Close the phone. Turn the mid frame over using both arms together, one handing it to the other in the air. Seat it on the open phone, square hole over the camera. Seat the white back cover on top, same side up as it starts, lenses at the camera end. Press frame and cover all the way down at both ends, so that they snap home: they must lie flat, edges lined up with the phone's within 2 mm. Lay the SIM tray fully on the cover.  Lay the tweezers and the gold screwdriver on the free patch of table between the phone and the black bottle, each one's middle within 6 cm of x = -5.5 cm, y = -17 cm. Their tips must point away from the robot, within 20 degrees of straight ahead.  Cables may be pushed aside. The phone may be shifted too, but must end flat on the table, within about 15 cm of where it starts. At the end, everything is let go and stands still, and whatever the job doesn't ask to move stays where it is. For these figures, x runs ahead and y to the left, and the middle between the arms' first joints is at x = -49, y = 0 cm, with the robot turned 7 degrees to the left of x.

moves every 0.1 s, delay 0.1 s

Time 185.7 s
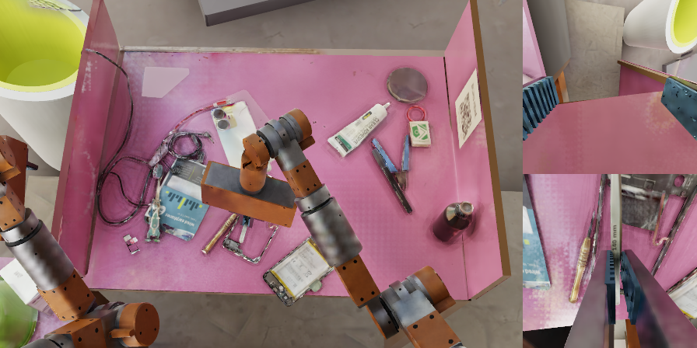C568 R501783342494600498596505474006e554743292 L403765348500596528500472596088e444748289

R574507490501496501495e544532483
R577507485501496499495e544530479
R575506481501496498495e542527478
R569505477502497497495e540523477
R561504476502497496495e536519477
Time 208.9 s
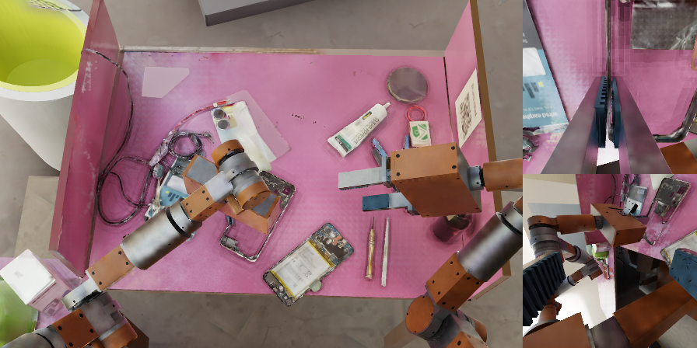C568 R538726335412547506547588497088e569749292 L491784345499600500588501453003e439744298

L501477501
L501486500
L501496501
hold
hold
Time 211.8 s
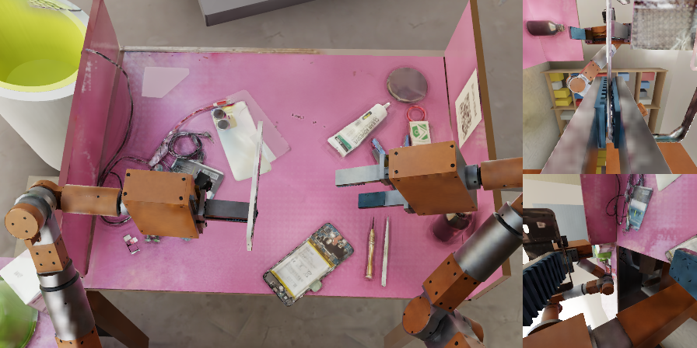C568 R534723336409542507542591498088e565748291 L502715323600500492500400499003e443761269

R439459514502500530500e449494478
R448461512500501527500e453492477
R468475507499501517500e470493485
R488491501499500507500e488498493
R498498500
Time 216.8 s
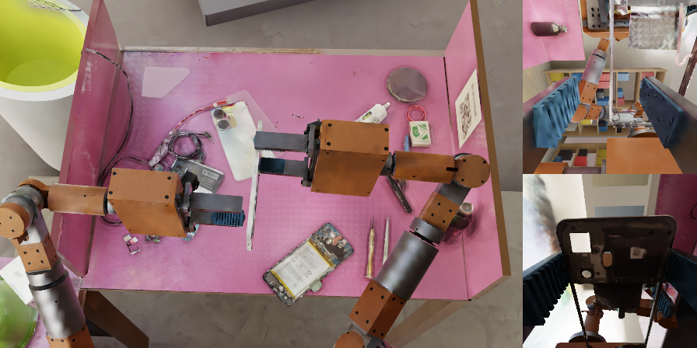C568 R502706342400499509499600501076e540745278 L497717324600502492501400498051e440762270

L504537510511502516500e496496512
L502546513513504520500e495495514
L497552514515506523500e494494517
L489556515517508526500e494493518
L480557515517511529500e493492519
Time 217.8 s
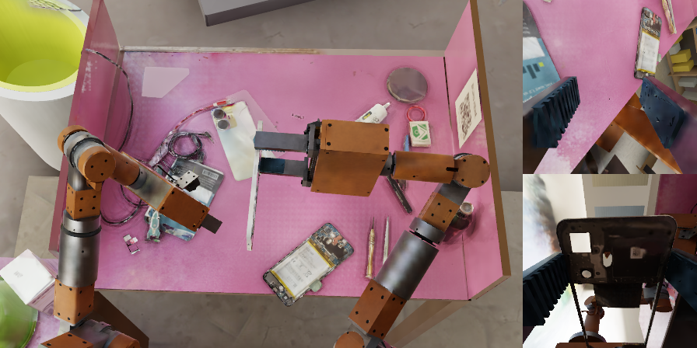C568 R502706342400499509499600501076e540745278 L478768339550586490564455438051e435755287

L452512511505514525500e495491515
L458504509503511522500e495492513
L465500506502509518500e496493510
L474498504501507513500e497495507
L485498503501503507500e498497504
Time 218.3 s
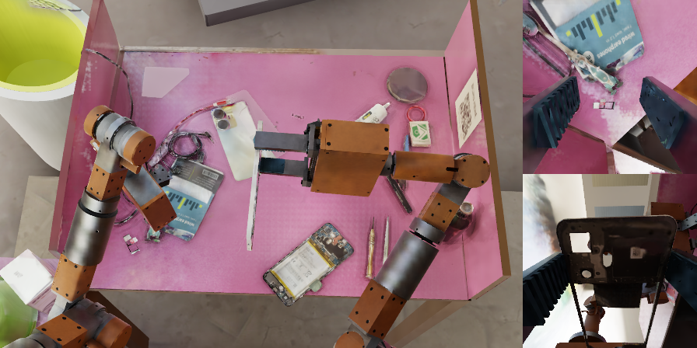C568 R502706342400499509499600501076e540745278 L455773344507599491561488421051e432750294

L495499502e499499502
hold
hold
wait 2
R498504500499500498490e501501501
R493516497495498491490e504503501
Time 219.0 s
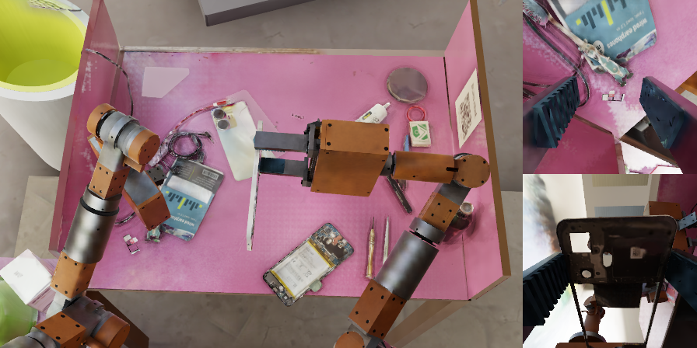C568 R502706342400500509500600501076e540745278 L452773344503600491560491420051e432750295

R487533493490497483490e508505502
R486548491486498476490e511508500
R490561489483500470490e514510501
R498572488481504465490e516511500
R510577487481507461490e518512500
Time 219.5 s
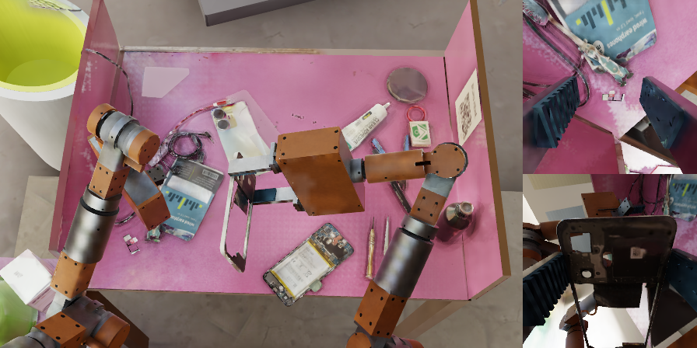C568 R496731338409542503541588476076e546749279 L452773344503600491560491420051e432750295

R523577487483511460490e520512501
R534573488486515459490e521513499
R543566489488517460490e521511500
R548554491492518464490e520510500
R547541493496517469490e519509499
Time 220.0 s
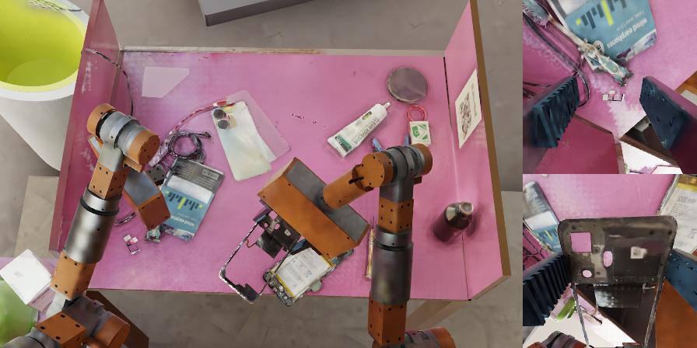C568 R513770331463593499574528439076e556755279 L452773344503600491560491420051e432750295

R542530495499514473490e516508499
R532520496501511480490e512505499
R518510498501507489490e507504499
R507504499500502496490e503501499
hold
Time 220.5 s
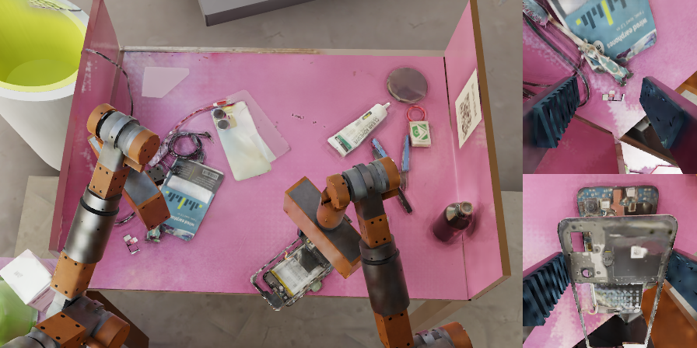C568 R530782329500600500564500423076e563758278 L452773344503600491560491420051e432750295

hold
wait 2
R505505504e505502499
R514513511500500501490e513505499
R517514511e515505499
R510507504e508503499
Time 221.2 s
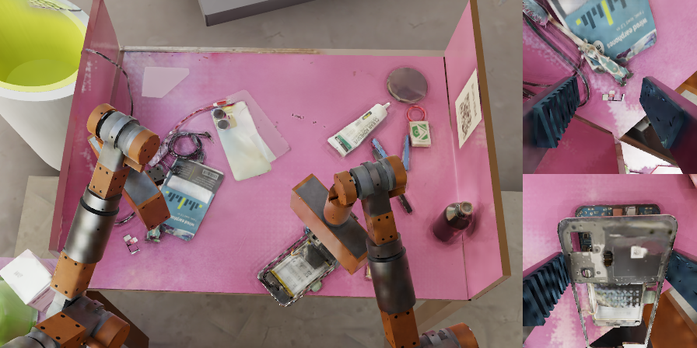C568 R534785332500600501564501423076e565759278 L452773344503600491560491420051e432750295

R502502500
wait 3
R500500501
R499500501501501500490
R499502500
R500503500
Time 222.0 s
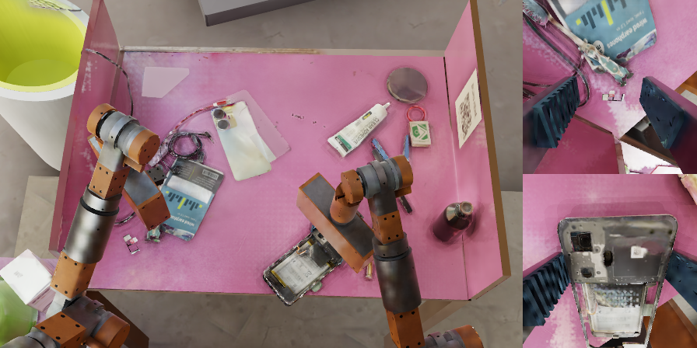C568 R536787332500600501563501423076e567759278 L452773344503600491560491420051e432750295

R500503501
R500504501
R500504500
R500503500
R500503500
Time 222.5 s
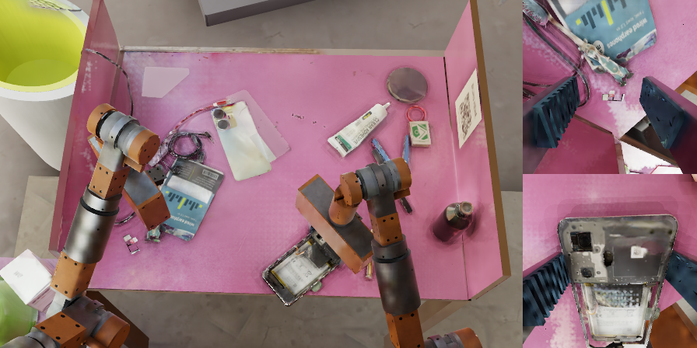C568 R535788332499600501564501423076e567760277 L452773344503600491560491420051e432750295

R500503500
R500504500
R500503500
R500503500
R501504501
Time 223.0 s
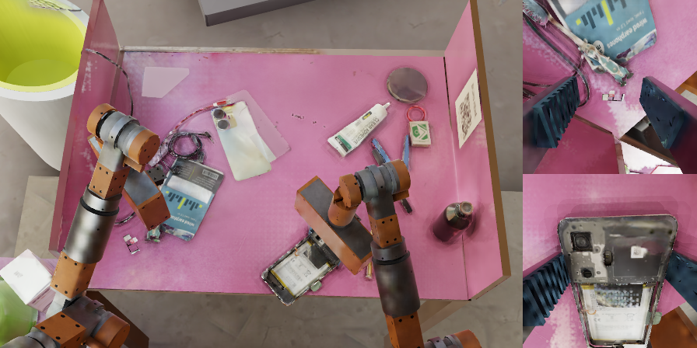C568 R535790332499600501564501423076e567760276 L452773344503600491560491420051e432750295

R501504500
R500503500
R500503501
R500500500
R500500500
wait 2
R500500500500500500514
R500498500500500500510
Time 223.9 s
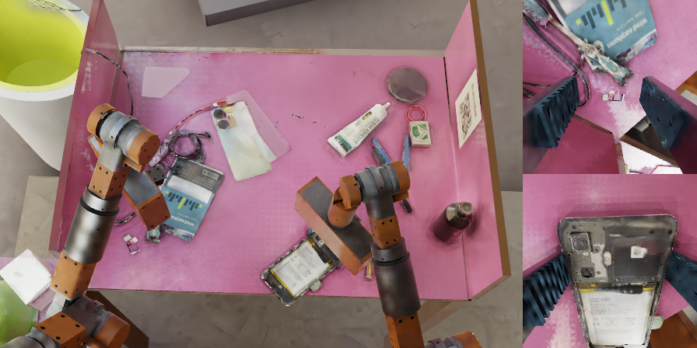C568 R535791332499600501564501423077e567761276 L452773344503600491560491420051e432750295

R500490500500500500506
R500480501
R500487502501500500473
R500497502501501500473
R500500500500501500483
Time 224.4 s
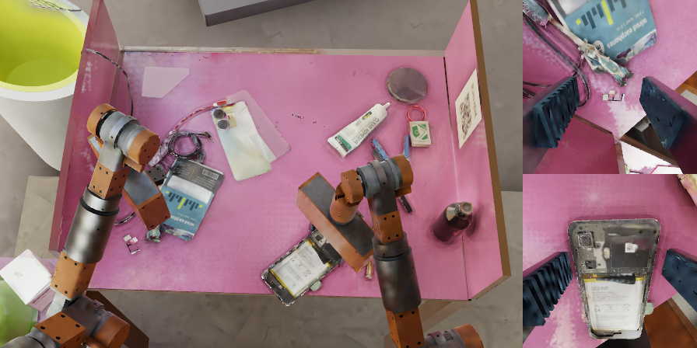C568 R535786332500600501564501423070e567759278 L452773344503600491560491420051e432750295

R500500500500500500494
hold
hold
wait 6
R475503481e483502488
R431504444499499499500e453503463
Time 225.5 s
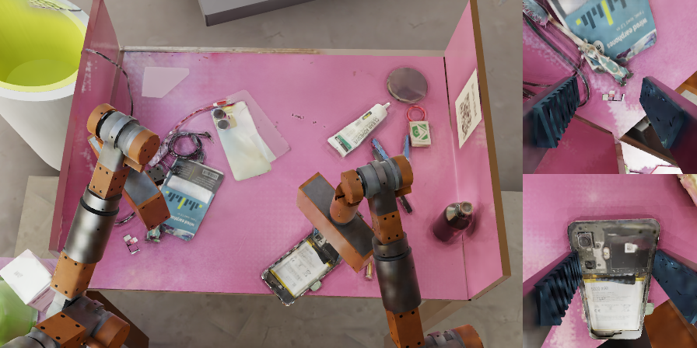C568 R534786331500600501563501422059e565759277 L452773344503600491560491420051e432750295

R423499435e448501458
R460497466e474499479
R491499493
hold
hold
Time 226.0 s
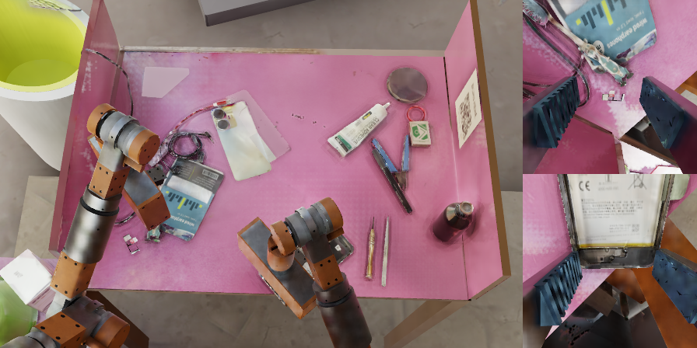C568 R511787313500600500564500424059e551760266 L452773344503600491560491420051e432750295

hold
R501501500
R502503500
R501503500
R501503500
R501503500
R500503500
R500504499
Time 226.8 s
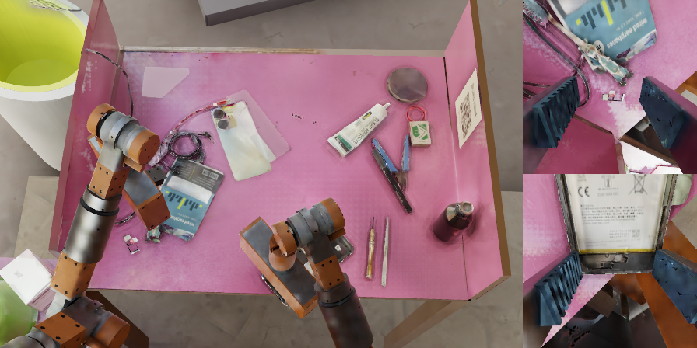C568 R512788314500600500564500423059e551760265 L452773344503600491560491420051e432750295

R500504499
R500502500
R500502500
R500503500
R501504500
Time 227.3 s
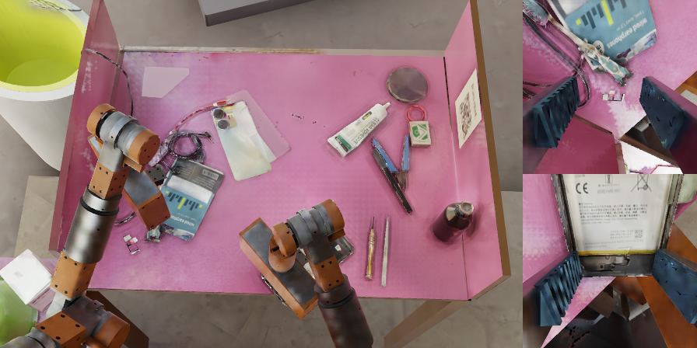C568 R512789314500600500564500423059e552761265 L452773344503600491560491420051e432750295

R501504500
R500500500
R500500500
R501501500
R501499500
R500499500
R500500499
R501493500
R501487500
R499485500
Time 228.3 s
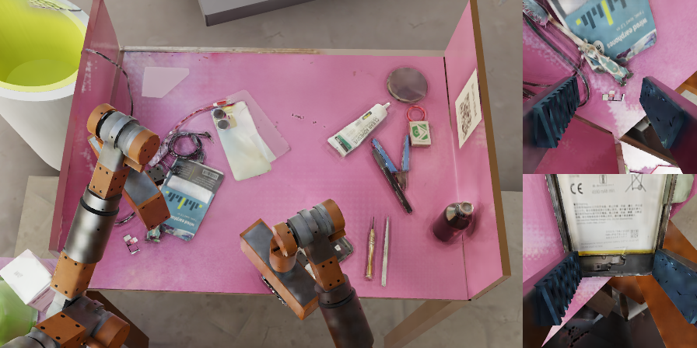C568 R512788313501600500564499423059e552761265 L452773344503600491560491420051e432750295

R499485501
R500492501
hold
hold
hold
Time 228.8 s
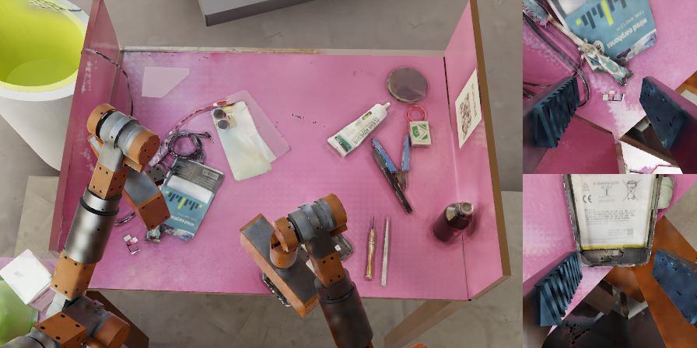C568 R512783313500600500564500423059e550759268 L452773344503600491560491420051e432750295

R499500502500499500500e500499501
R498500509500496500500e499497505
R497501519501492500500e498494510
R496502528502489500500e498492514
R495503534502486500500e496488517
R493502539501483500500e495485521
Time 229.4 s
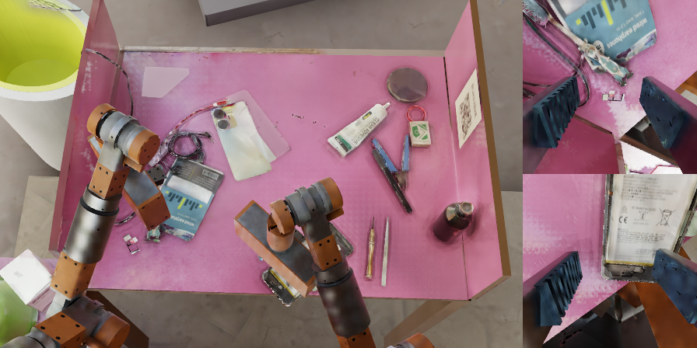C568 R511784323500600502575501433059e550756273 L452773344503600491560491420051e432750295

R492502542501481500500e495482524
R493501545502479500500e495481524
R493501544502477499500e494479524
R491501543502476499500e494477524
R490500541503476500500e495476523
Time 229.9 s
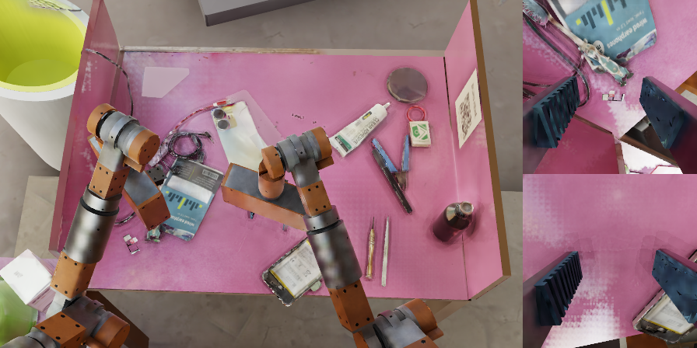C568 R507786347500600505595502469059e547746285 L452773344503600491560491420051e432750295

R491499538503477500500e495477521
R491499534502477499500e494475520
R490498529502477499500e495475519
R491498524502479499500e496478516
R492499520501483499500e496480513
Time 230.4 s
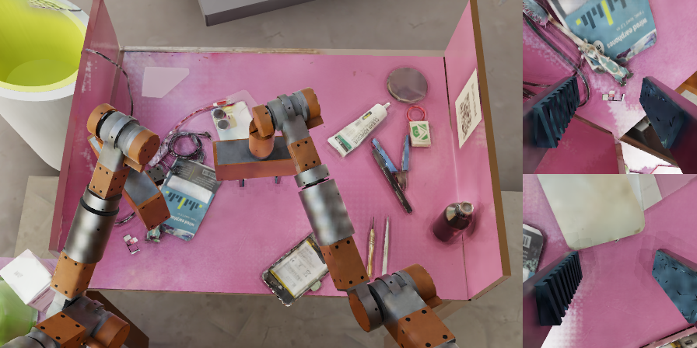C568 R503786365498600509599501513059e545734295 L452773344503600491560491420051e432750295

R493500515501486499500e496484510
R495499510501489500500e498489506
R497499505501494500500e499494504
R499499502e499497502
hold
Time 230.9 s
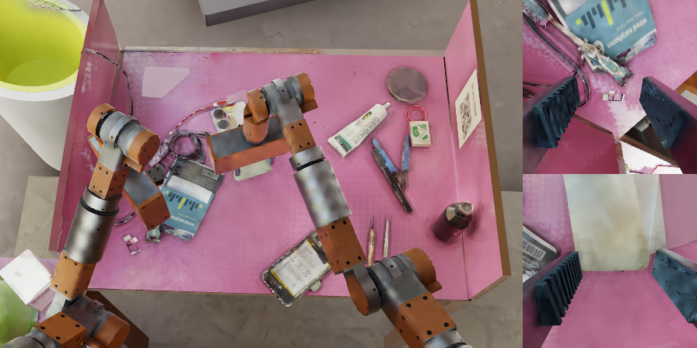C568 R500786372497599510594500533059e543728299 L452773344503600491560491420051e432750295

hold
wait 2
R499501501500500500485
R499502502500500500485
R499502502501500500493
R499502502
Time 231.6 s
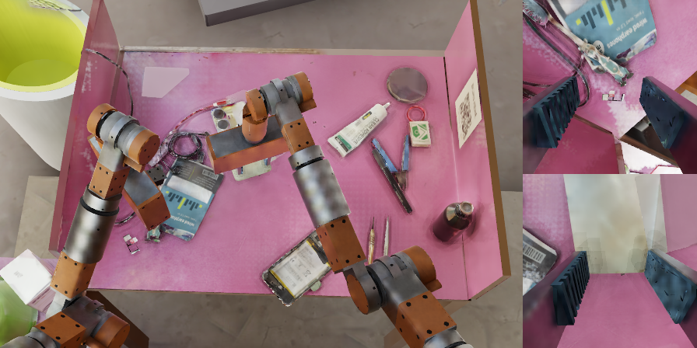C568 R500786372497599511594499533046e543727300 L452773344503600491560491420051e432750295

R499503502501500501500
R499502501
R499502501
R499502502501500500500
R500502502
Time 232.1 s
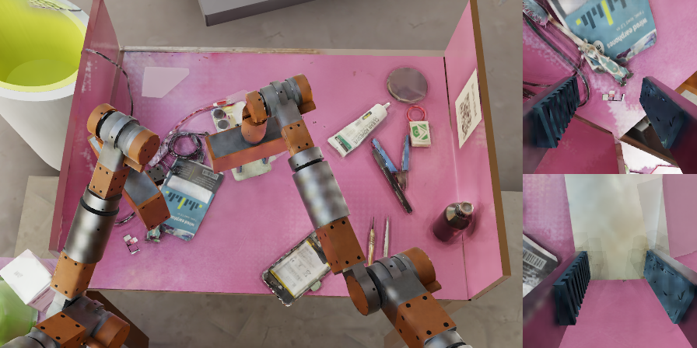C568 R499787373496599512594500533045e543728299 L452773344503600491560491420051e432750295

R499503502501501501500
R499503502
R500502501501500500500
R500502501
R500503500
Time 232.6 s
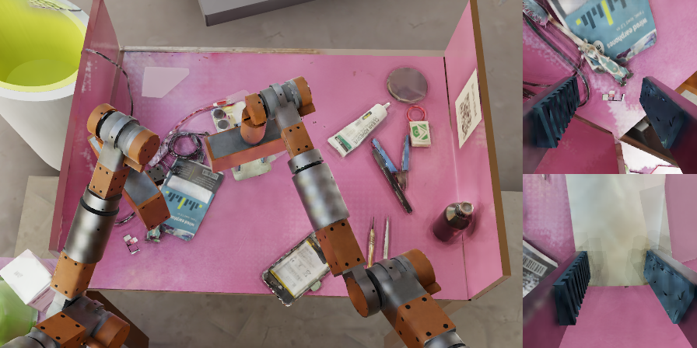C568 R498788374495599515594500533045e543728299 L452773344503600491560491420051e432750295

R500503500
R500504500
R500504500
R500502500
R501503499
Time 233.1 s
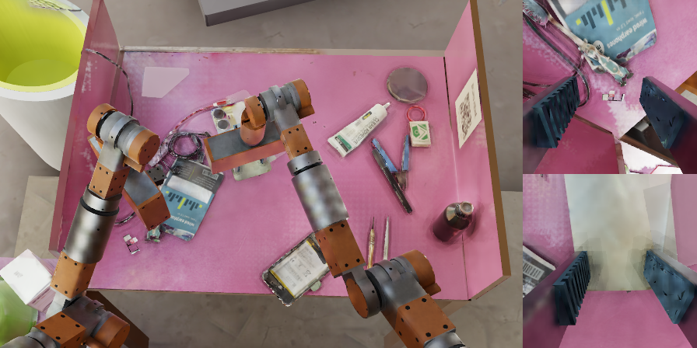C568 R498789374495599515594500534045e543729298 L452773344503600491560491420051e432750295

R501504500
R500504500
R500503500
R500500500
R500500500
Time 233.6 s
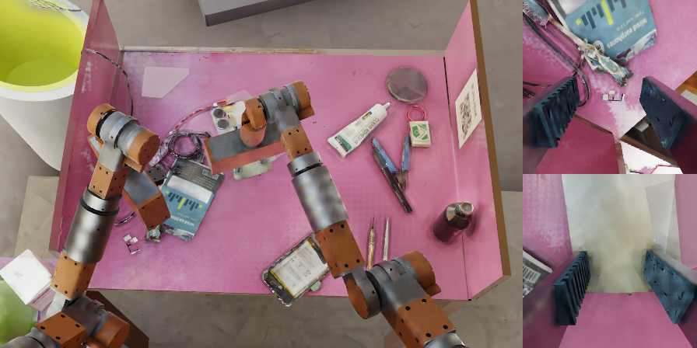C568 R498790375495599515594500534045e543729298 L452773344503600491560491420051e432750295

R500500500
R500498499
hold
hold
R500501500
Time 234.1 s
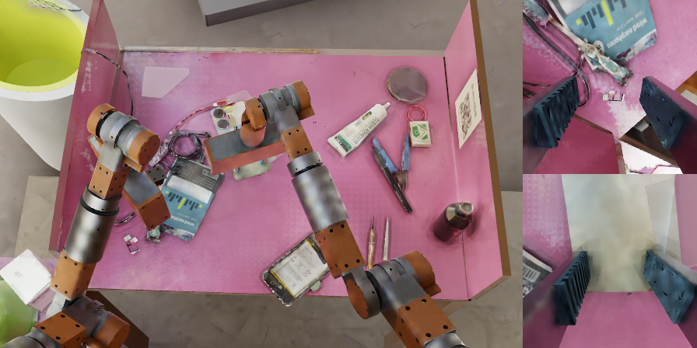C568 R498790374495599515594500533045e543729298 L452773344503600491560491420051e432750295

R500503500
R501502497
R503501494
R502501494
R502501495
R502501495
R502501495
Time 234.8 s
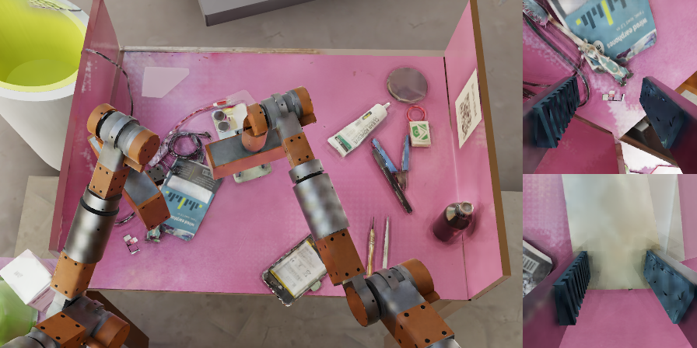C568 R498790372495599515594500533045e543732296 L452773344503600491560491420051e432750295

R502501496
R501501497
R500496499
R500492500
R501494499501500500540
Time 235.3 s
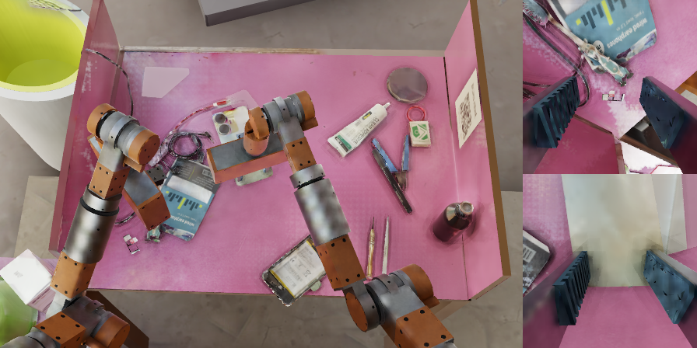C568 R499790370495599515594500533045e544734294 L452773344503600491560491420051e432750295

R501497498501500500540
R501499497500500500533
R501499497500500500521
R501499498500500500509e505503502
R500500499496500499500e504491510
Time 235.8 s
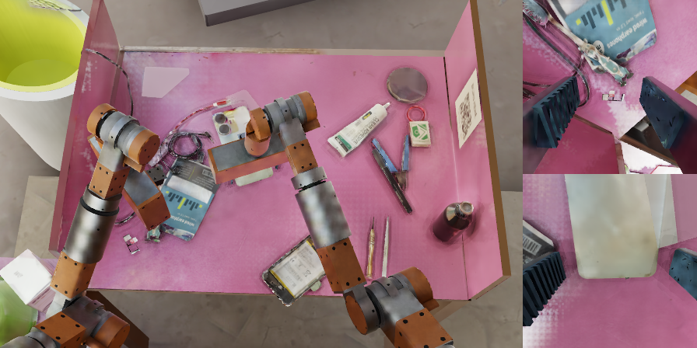C568 R500788369495599515594500533088e544734294 L452773344503600491560491420051e432750295

R502500500493500497500
R500499500496500498500
hold
hold
hold
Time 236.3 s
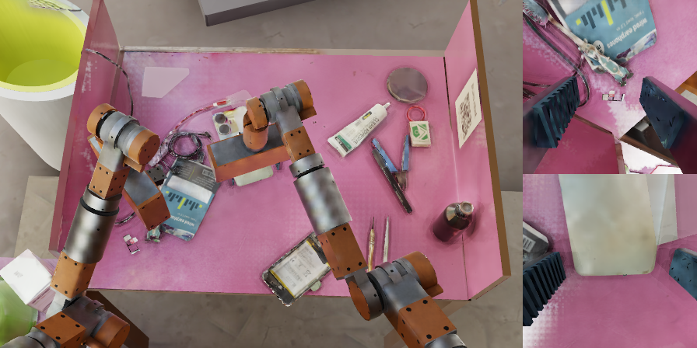C568 R501788369498600509594499533088e544730298 L452773344503600491560491420051e432750295

hold
R499501500499500500500
R498502500
R498503500499500500500
R498503499
R499502499498500500500
R499503500
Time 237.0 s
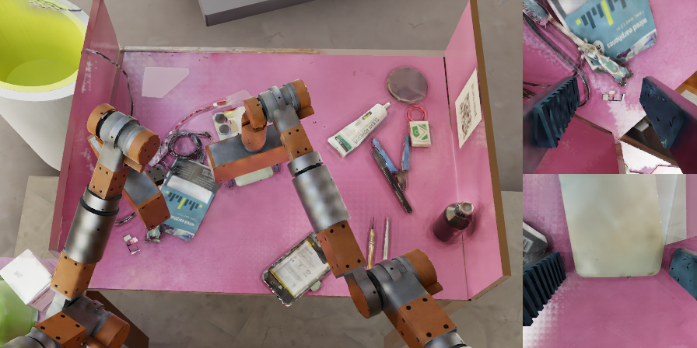C568 R500790368498600507594500533088e544729299 L452773344503600491560491420051e432750295

R500503500
R500503500
R500504500
R500504499
R500503500
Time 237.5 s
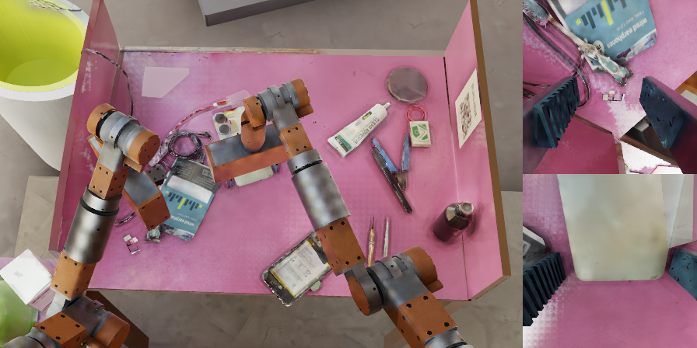C568 R500791369498600507594500533088e544728299 L452773344503600491560491420051e432750295

R500503500
R500500500
R500500500
R500500500
R500499499
hold
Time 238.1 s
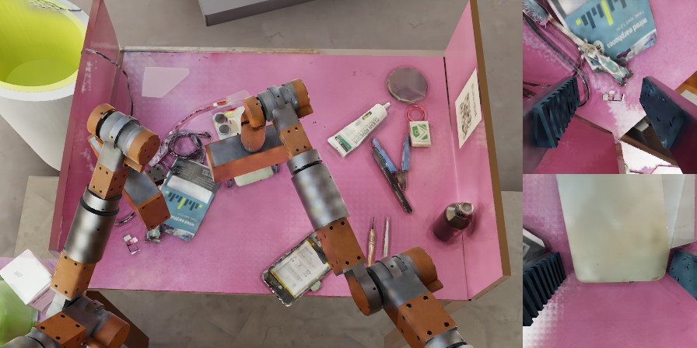C568 R500791369498600507595500533088e544728299 L452773344503600491560491420051e432750295

hold
hold
hold
R500500500500500500460
R500500500500500500460
R500500500500500500460
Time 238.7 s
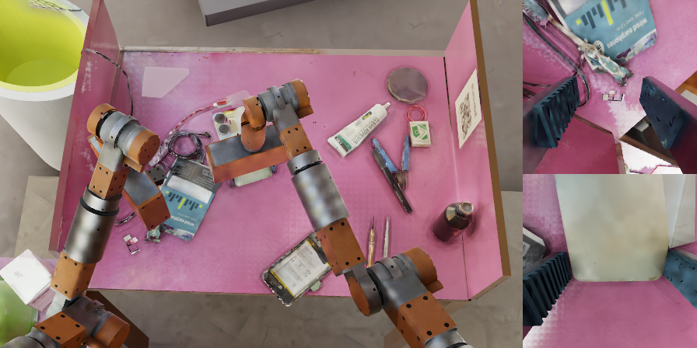C568 R500791369498600507594500533076e544728299 L452773344503600491560491420051e432750295

R500500500500500500460
R500500500500500500460
R500500500500500500460
R500489500
R500478500
